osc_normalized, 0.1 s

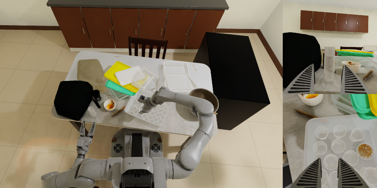R 511 -37 62, 16 30 -94, 88 -48 0, 47. L 391 383 79, 99 -9 9, -10 -100 0, 75. Camera -97 4 1322, 52 -3 -85, -1 -100 3

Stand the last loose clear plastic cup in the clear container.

[-0.029, -0.062, 0.144, 0.000, 0.000, 0.000, 0.22, 0.000, 0.000, 0.000, 0.000, 0.000, 0.000, -0.26]
